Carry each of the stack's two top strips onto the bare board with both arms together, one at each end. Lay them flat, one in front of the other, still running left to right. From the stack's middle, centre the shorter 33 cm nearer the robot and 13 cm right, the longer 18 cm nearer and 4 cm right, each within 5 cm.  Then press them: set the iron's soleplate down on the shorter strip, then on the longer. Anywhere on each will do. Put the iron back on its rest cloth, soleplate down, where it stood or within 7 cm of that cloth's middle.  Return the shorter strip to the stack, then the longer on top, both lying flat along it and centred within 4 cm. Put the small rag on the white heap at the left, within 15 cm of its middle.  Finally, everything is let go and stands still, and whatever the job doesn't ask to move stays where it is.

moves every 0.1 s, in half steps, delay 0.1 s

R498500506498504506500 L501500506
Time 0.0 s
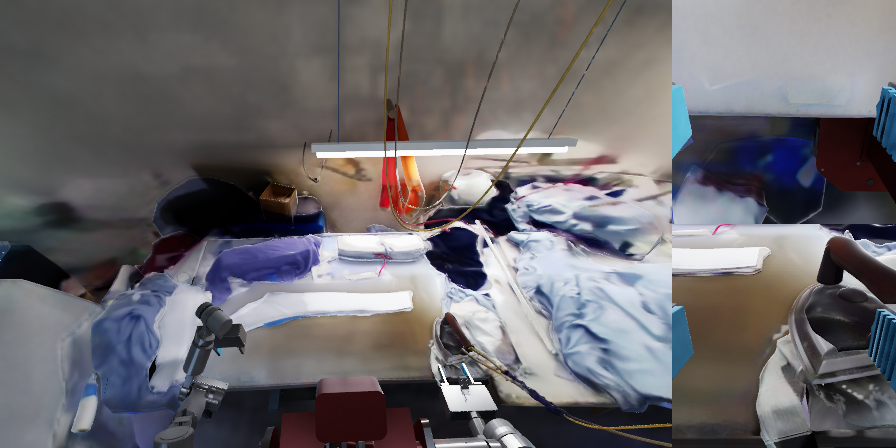C545 R608776344496537593600500504075e608741209 L410775353500600501600500508074e397746313

R496508509496508514500 L499500509
R491510525491516528500 L501502520503498502500
R486510536487522539500e500556548 L505502529506496502500e479484503
R481508547485530552500e492574571 L508502539508496503500e478480507
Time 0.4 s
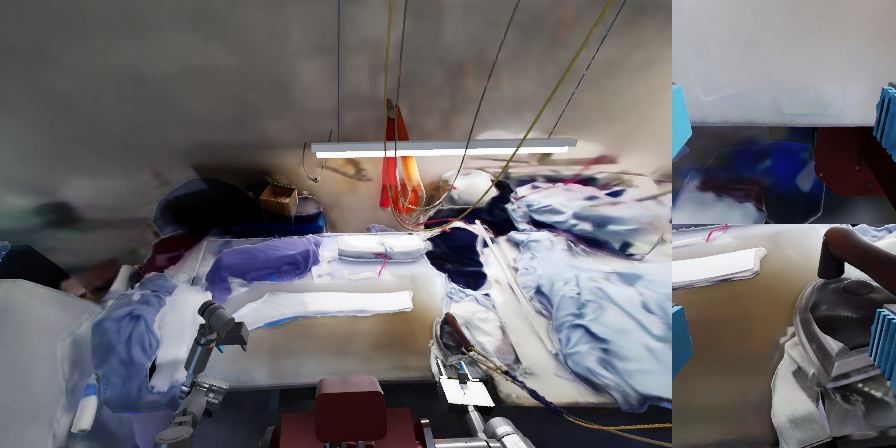C545 R607777348498541591599516495075e607747215 L412776356500600503600499507074e398745314

R480510556482534560500 L508502546508498503500
R477508561483536563500 L512502548508496503500
R474508562483536566500 L512502548508496503500
R474510562485538564500e453552627 L511502550508496503500
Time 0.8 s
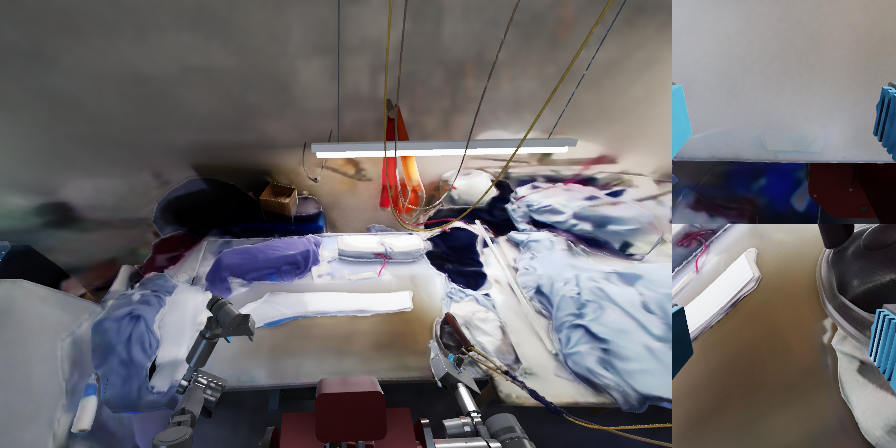C545 R603778361501552586576555466075e600763236 L416776366500600509600500509074e397742316

R474510562484542561500e459536626 L511504550509496501500
R476510563483544558495 L512506548511496502495
R474512562483546556495 L512508548509496504495
R472514561483546556500e451494609 L511510550508496503500
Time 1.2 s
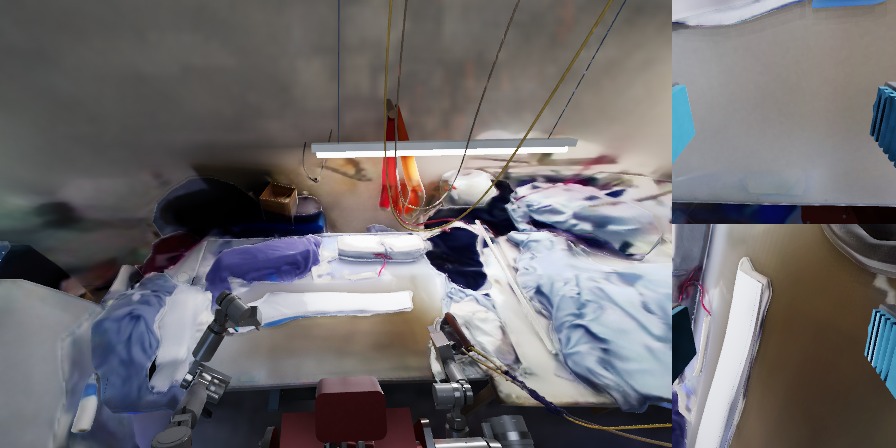C545 R599780374501562579527575440071e588770263 L420777377499599516600499510071e400740319

R471514562483548556500e469490602 L511510550508496503500
R474516562482550553500 L511512550508496503500
R471516560485550552500 L511512550508496503500
R471518560484552550500e490476577 L511512550509498501500
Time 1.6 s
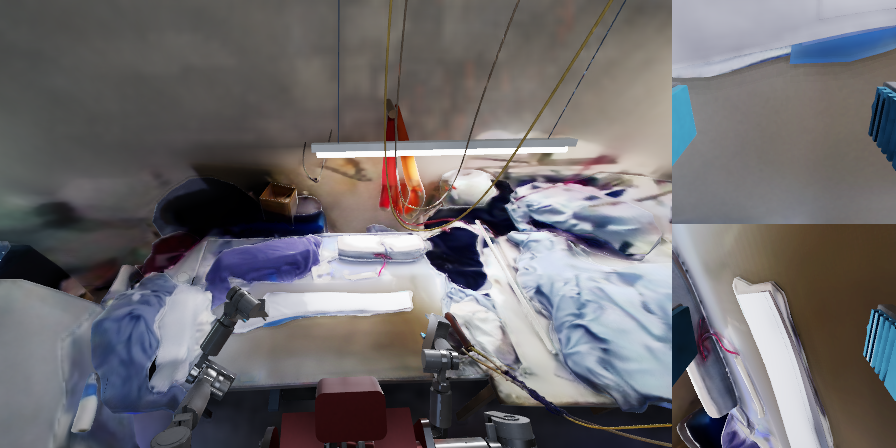C545 R594784388502572570468566432071e579767285 L424780389498597523599499512070e403738322

R472520561484552547500e501476579 L511514550511498502500
R472520561483556544495 L509518549509496504500
R472522558484558542495 L512520548508496503500
R472522558485556541500e500462569 L512518548508496503495
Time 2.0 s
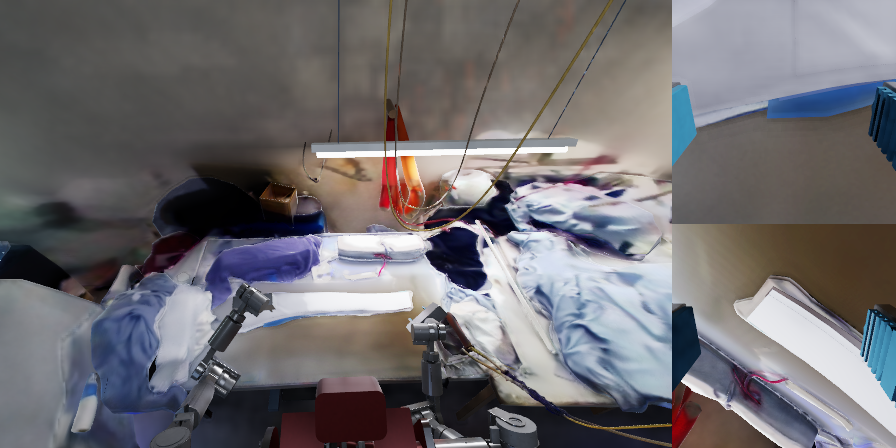C545 R590788401502580560421538452068e577761302 L429783400497595530599499512070e408737324

R473524559483556541500 L509518549508496503495
R477518550485548533500 L506516542508496503500
R475514541489540528500 L504512534506498502500
R481512526492526519500e525480535 L500510522
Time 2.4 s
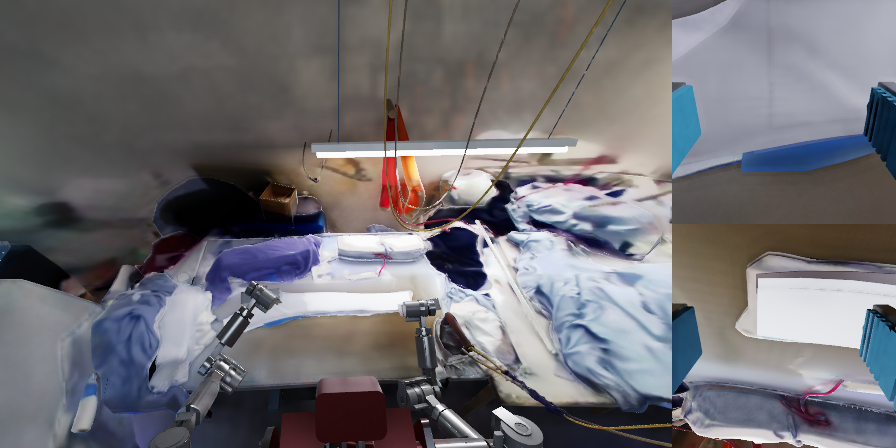C545 R585793413501587550401508488067e577752316 L432787410496593536599499513066e412735326

R486508515495514511500e531492522 L496506514502496501500
R492510505495504504500 L491504506
R494504498 L490502501
R492504497 L491502499
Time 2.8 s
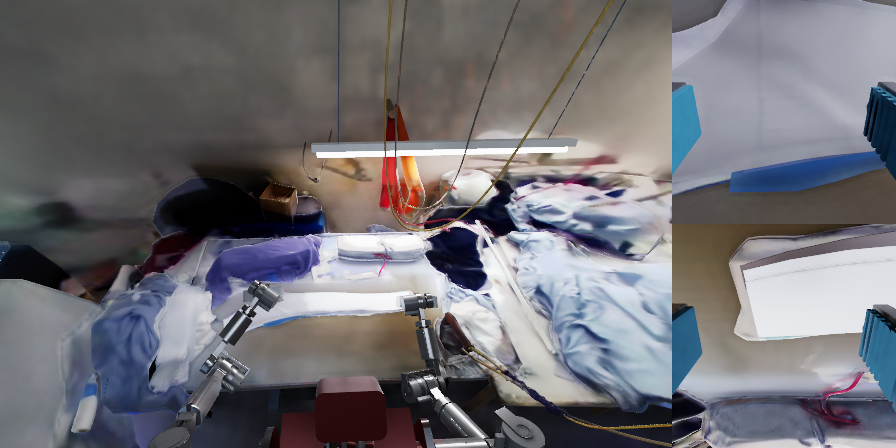C545 R585793416500588548400500500067e580750320 L433788412497593537599498514066e414734327

R492506497 L491502499
R493504496 L494500498
R492504495 L496500499
R494504498
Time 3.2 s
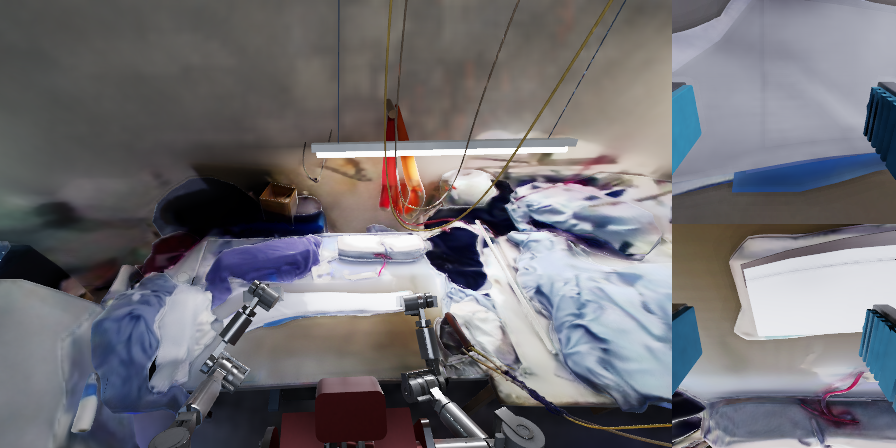C545 R584793416500588548400501499067e580749320 L433788412496593537599499514066e414734327

hold
hold
hold
R503502485499500502495 L507500490
R505502470497500501495 L510502480500502500500
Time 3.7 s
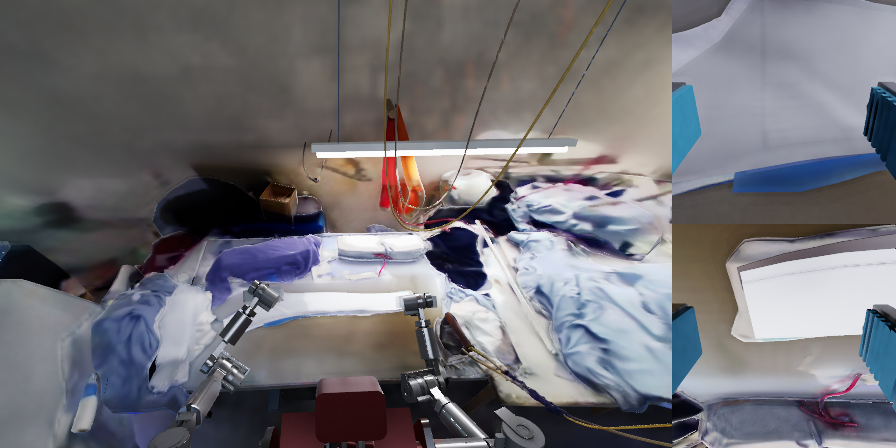C545 R584794416500588548400501499065e580750320 L433787412496593537599499514066e414734326

R514504442496500499492 L521506461498504499491
R519504419493500500493e521542457 L532508444498506499491
R521508402491500499491e529548448 L538512431497506498490
R525508392491498499492 L539512425497506498492
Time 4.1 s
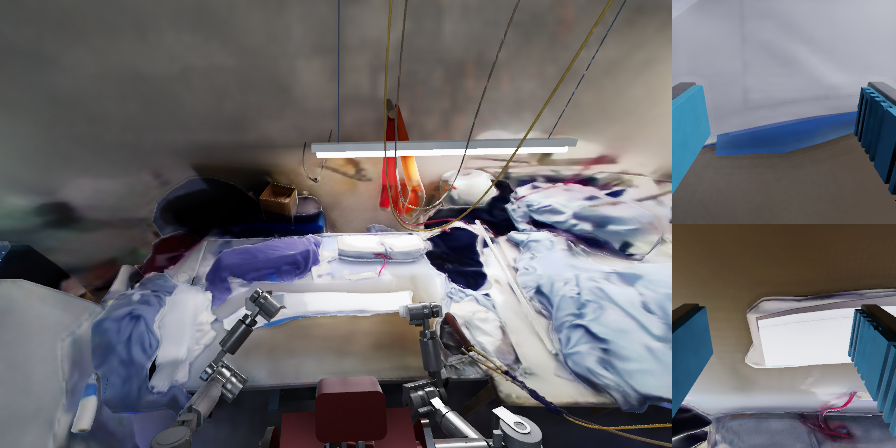C545 R587794402499590544400500499055e582756313 L439788403498593537599498511056e413741322

R526510390492498502490 L539512425497506498490
R525508392493500500491 L542512425497506498492
R525508392491500499490e528534442 L542510425498506499492
R524510394490498501493e539532444 L542510425498506496493
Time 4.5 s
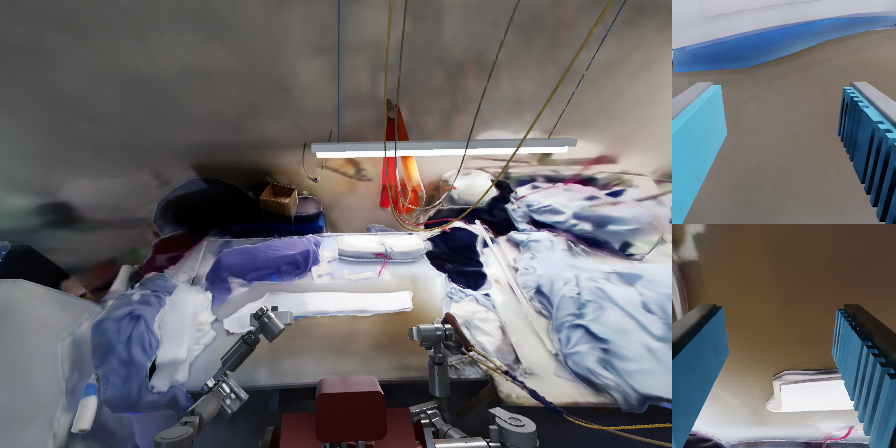C545 R592795378499592539400500498042e584764300 L447790386501594535600497507043e413749315

R533514395488498500495 L545512420498508496495
R534518396488500500500 L547512416497508498500
R533520405489500498500 L545512420495508497500
R532520414488498500500e540518445 L542510425497508498500
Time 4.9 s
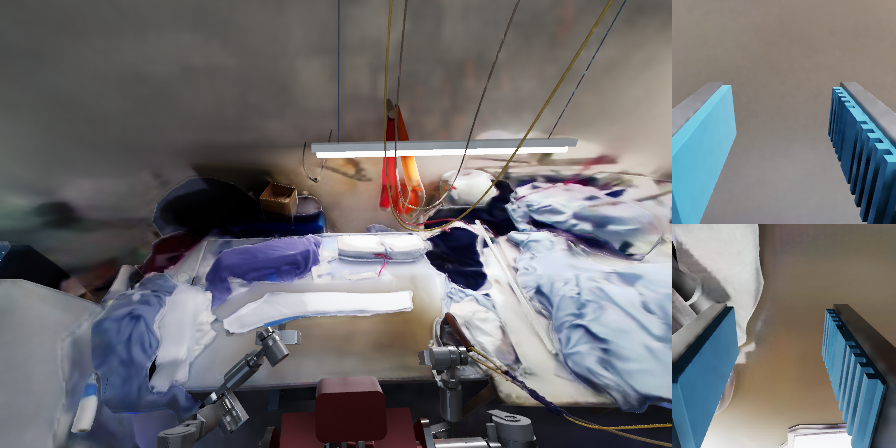C545 R599798355499595531400500497036e589769288 L457792369505594533600494502037e416757308

R525514440493500500500e544512462 L530508446498506499500
R517508463496500499500 L519506467
R506504483 L508502484e514510485
R501502496 L502500497e511506490
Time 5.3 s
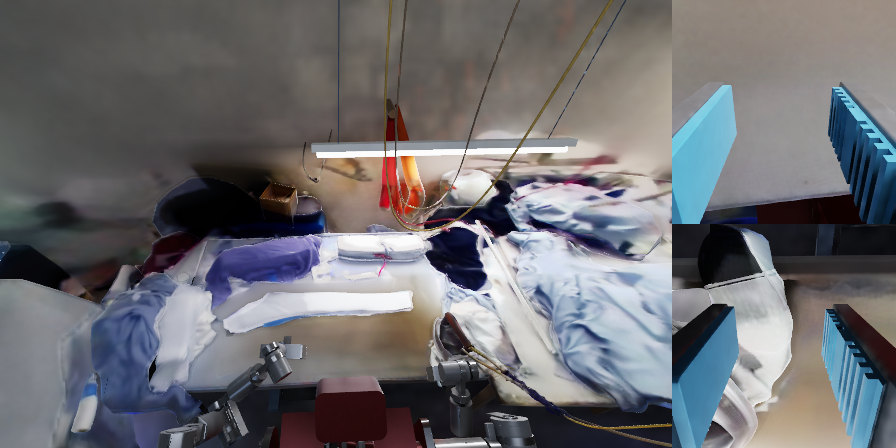C545 R603800344499596527400500496035e595772280 L463794359507595531600493498037e419760304

hold
hold
hold
R500504512
R497510522
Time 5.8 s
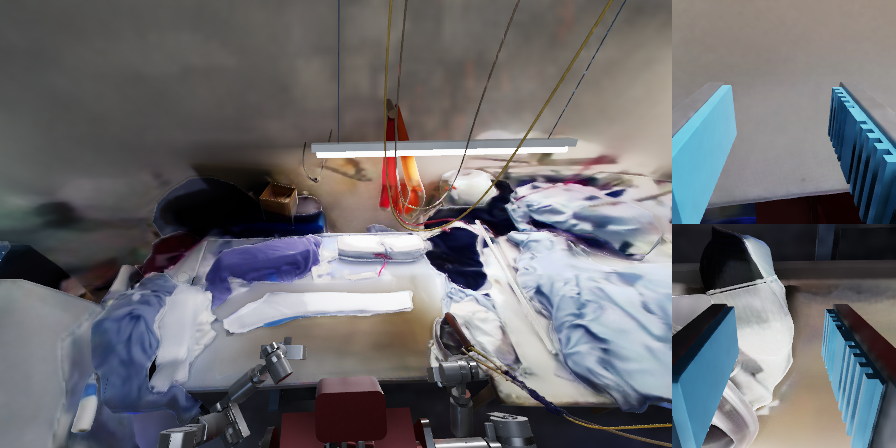C545 R603801344499597526400500496035e595772280 L463793358507595531600493498037e420761303

R492522542
R488530559
R492530549e522498514
R493530536e527500506
